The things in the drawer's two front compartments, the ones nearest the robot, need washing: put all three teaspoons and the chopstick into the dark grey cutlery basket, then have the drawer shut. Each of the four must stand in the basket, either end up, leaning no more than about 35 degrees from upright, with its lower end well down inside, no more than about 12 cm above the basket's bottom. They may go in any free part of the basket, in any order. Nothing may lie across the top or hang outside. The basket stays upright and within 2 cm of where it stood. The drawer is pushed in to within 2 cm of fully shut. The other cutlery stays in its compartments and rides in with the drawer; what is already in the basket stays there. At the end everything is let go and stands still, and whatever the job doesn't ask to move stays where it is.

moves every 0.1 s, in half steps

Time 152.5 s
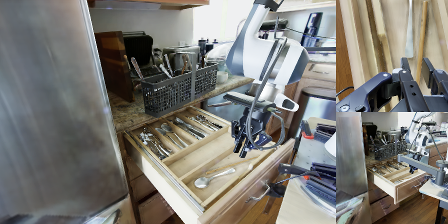C526 R553595359465591476458507590021e607434357

R502512502504500496478
R506528500505500492478
R500546494505500490482
R493552492503500492492
R488540495
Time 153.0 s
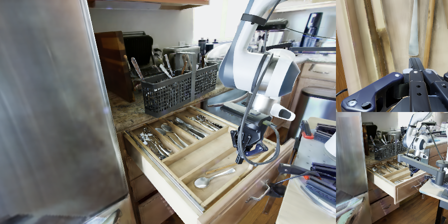C526 R553604358471593479458507591000e598439356

R490530497
R492516499
R496514498
R496508498
R496506498
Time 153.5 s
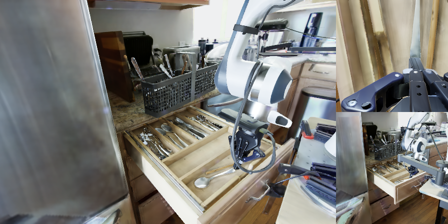C526 R552608357471593479459507591000e592442356

R496504500500500500522
R496504502500500500522
R496502500500500500518
R494502500500500500509
R486502497
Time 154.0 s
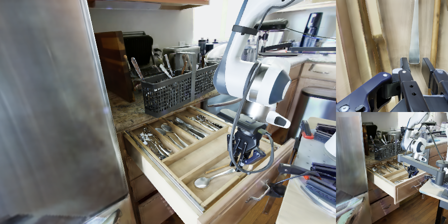C526 R551608357470593479459507591022e592443356

R479502491
R475502488
R477502490
R488504495
R498504500
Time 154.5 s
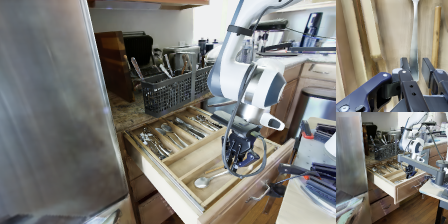C526 R545608355470593479459507591022e590444355

R502504500
R500504500
R500504500502500500478
R500504500502500500478
R502504500500500500482
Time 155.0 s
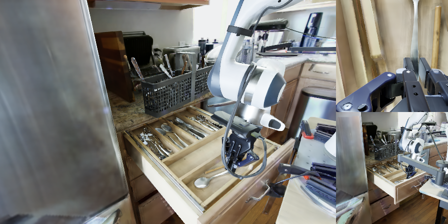C526 R545608355470593480459507591014e590444354

R502504502500500498486
R502504502500500498486
R502504502500500498486
R502504502
R502504502
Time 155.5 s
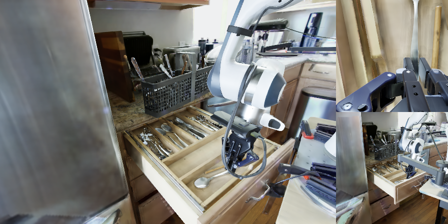C526 R545608355470593479459507591014e591443354

R502504502
R502504502
R502504502
R502504502
R502504502
R502504502
R502504502
R504484500
R506464500
R506426506502498502490
R507402510504496504490
R501404548515484509490
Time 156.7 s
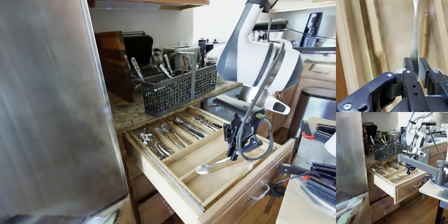C526 R546593358469593482455502589014e605435355

R495418578527472514490
R488436611533468518490
R484442619536464522490
R484442619536464522490
R484438619538464522490
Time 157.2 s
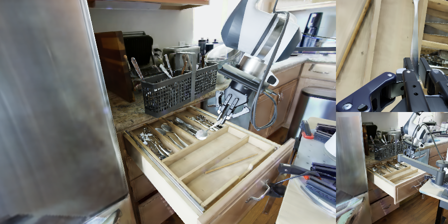C526 R543578383458591498433471569014e621430357

R494432617539464517490
R503428610541464513490
R517422605545464509490
R523420603545466507490
R531418598546468503490
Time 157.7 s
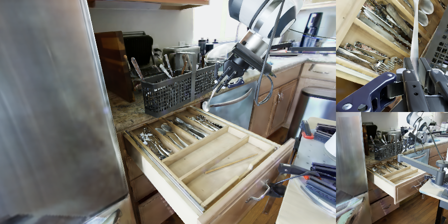C526 R545558413446582516421443525014e636428357

R535416596546468503490
R540414589548470501490
R544412589548470499490
R548412585548472497490
R550412581548472497490
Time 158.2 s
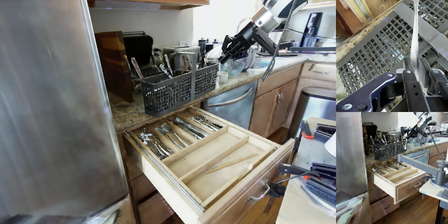C526 R556532441439570537421447469014e654430349

R551414579548474497490
R549416577546476497490
R538430564538478497490
R532442552530482498490
R522460535522488499490
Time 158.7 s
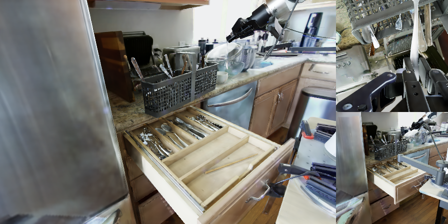C526 R568514458433557547429467438014e664433344

R516472523514492499490
R505488508506496500490
R502494504
hold
hold
R491496515506498500490
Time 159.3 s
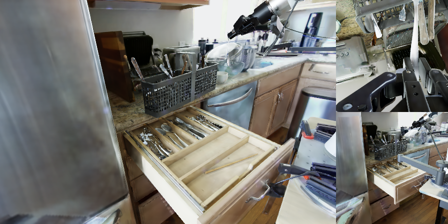C526 R569511460432555548430470435014e665433343

R484492529512494499490
R470490560520492497490
R461486581526488494490
R452484591530486496490
R454486591530486496490
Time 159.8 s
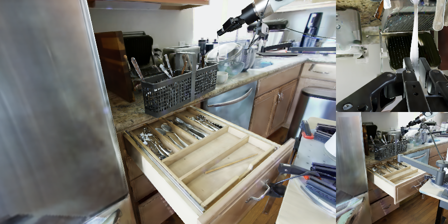C526 R560508478428547551438489423014e652429357

R467510572524490496490
R474534554518492499490
R488560525510496499490
R499566510
R500568500
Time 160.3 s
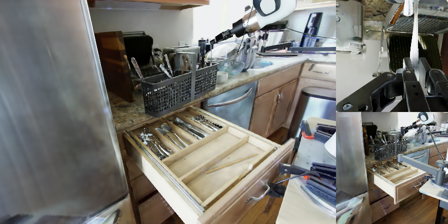C526 R555521487427543553441499419014e636429367

R498568500
R500568504
R500562502
R500546502
R500534502
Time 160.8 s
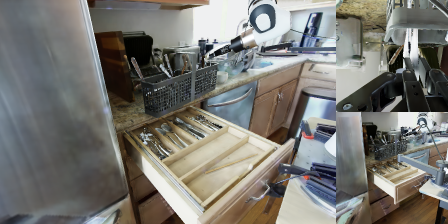C526 R555537487426543553441499419014e628431374

R500528502
R500530502
R500528502
R500526500
R500512500
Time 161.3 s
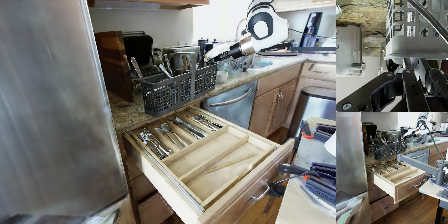C526 R555544487426543553441499419014e624433377

hold
R500496502
hold
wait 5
R500500500500500500514
R500500500500500500510
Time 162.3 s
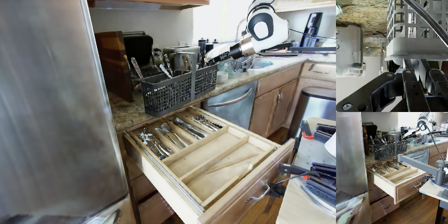C526 R555544487426542553441499419018e624433377

R500500500500500500510
hold
hold
hold
R513494489
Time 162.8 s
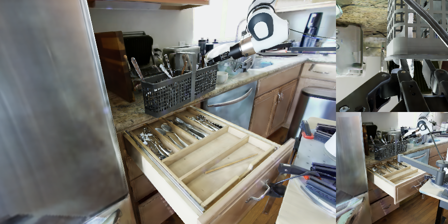C526 R555544487426542553441499419024e624433377

R527486480
R545480453488506501493
R552480432478510499493
R517508421462518497495
R481534427448526498500
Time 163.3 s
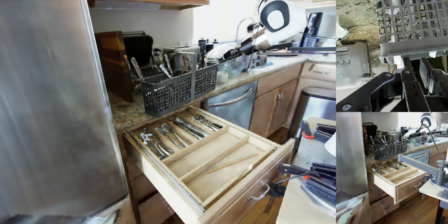C526 R565541474431550552434485427017e638429367

R459554431441526494500
R466546442446526496500
R488522469468516498500
R488522471472512498500
R492522474476514498500
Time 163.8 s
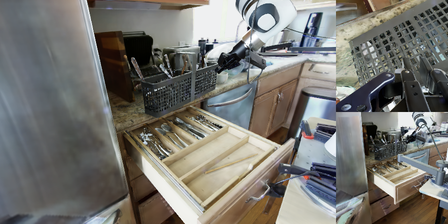C526 R558551459442572538420460455017e632429367

R483528461470512496500
R484520469472514498500
R490524465470514496500
R490522467474516496500
R487526459470516496500
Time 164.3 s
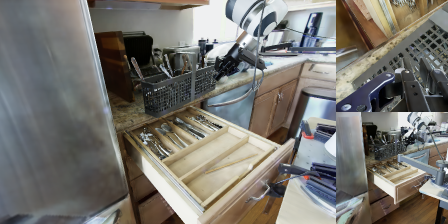C526 R554557449448582526414453478017e630429367

R490522467472514498500
R491526457468516496500
R496520464474516496500
R492530446465520492500
R497536426453532491500
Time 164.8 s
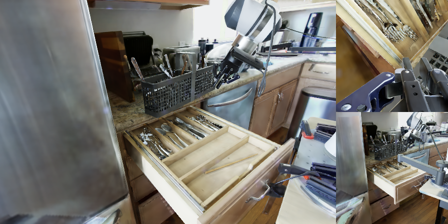C526 R552564437454589508412454510017e630429366

R500542410447536488500
R512538405451540485500
R517534403453540485500
R535530393457540481500
R545526389458542477500
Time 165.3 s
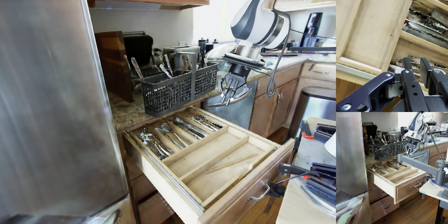C526 R557574409465592481421482559017e630429364

R550528386462542473500
R548534386466542470500
R539550393472542468500
R529560398478542465500
R515564421484534469500
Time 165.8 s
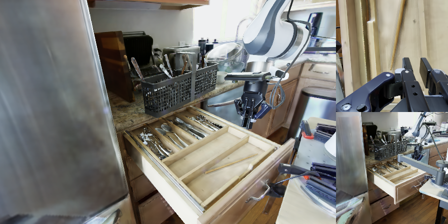C526 R568586380481592466452521585017e629429361

R506560441490526475500
R500540466495518484500
R498528476497512488500
R497512488498506494500
R498506496
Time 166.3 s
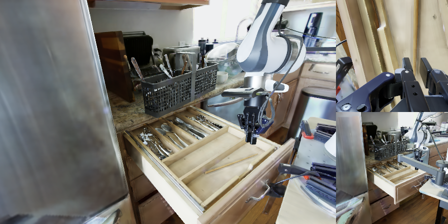C526 R568594373488593464466530589017e616432363

hold
hold
hold
R498506498506500504500
R498512494515500509500
R499522490523502514500
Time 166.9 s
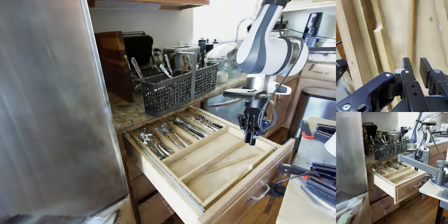C526 R568596373483594471465522591017e614432363

R499526486527502518500
R489540489523502518500
R485552489521500517500e410538508
R485556489517500509500e413542512
R485552493510500505500e426538509
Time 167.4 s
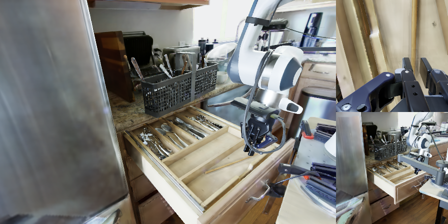C526 R566605370473595485463505593017e601437362

R488532497
R494512502
R498502500
R498506498
R498508498
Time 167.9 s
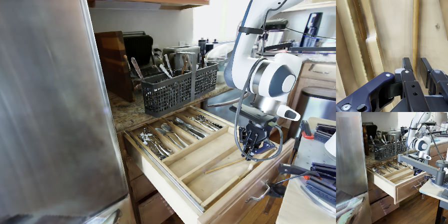C526 R565608369472595485463504593017e595441363

R498508500
R498504500
R500500500
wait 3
R502500500500500500483
R500500500500500500483
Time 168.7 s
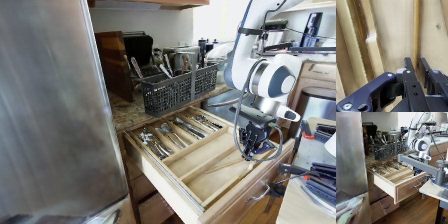C526 R565609369472595485463504593009e595441363

R500500500500500500486
R498500500500500500495
R498500500500500500495
R498500500500500500495
R502484498
R504466498
R508428497502498502495
